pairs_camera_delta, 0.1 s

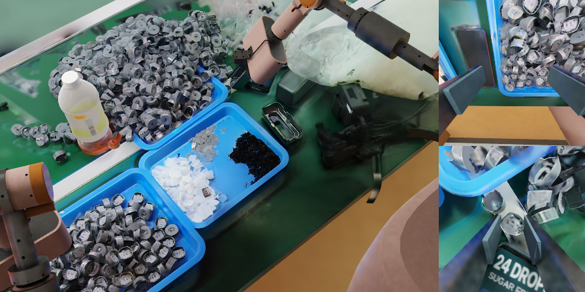R 44 -164 1267, -51 52 68, -13 -83 54, 27. L -309 227 886, -1 55 83, 80 -49 34, 78. Camera 988, 0 -55 -84

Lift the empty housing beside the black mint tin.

R: position x=+0 y=+0 z=+0 rotation rx=-0.1 ry=+0.1 rz=+0.0 grip=-27 | L: position x=+2 y=+0 z=+1 rotation rx=+0.1 ry=+0.1 rz=+0.2 grip=-1
